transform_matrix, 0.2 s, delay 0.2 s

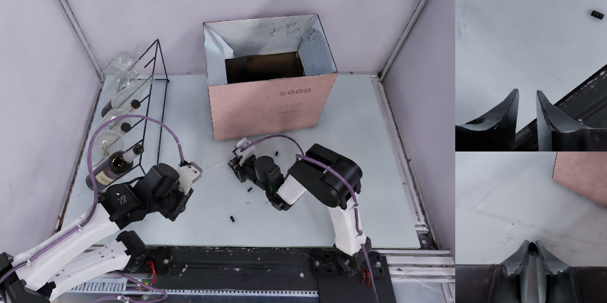R 324 32 25, 67 70 -24, 72 -69 0, 8. L 135 172 118, 43 -39 -81, -66 -75 1, 19. Camera -183 9 954, 51 3 -86, 2 -100 -3
right matrix: 0.166 0.721 0.673 0.324 0.175 -0.693 0.699 0.032 0.971 0.001 -0.241 0.025; gripper: 0.008
left matrix: 0.610 -0.664 0.432 0.135 -0.537 -0.748 -0.391 0.172 0.583 0.007 -0.813 0.118; gripper: 0.019

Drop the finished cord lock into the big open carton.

right matrix: 0.171 0.713 0.680 0.322 0.175 -0.701 0.691 0.024 0.970 0.001 -0.245 0.060; gripper: 0.003
left matrix: 0.787 -0.467 0.403 0.135 -0.413 -0.884 -0.217 0.154 0.458 0.004 -0.889 0.102; gripper: 0.020
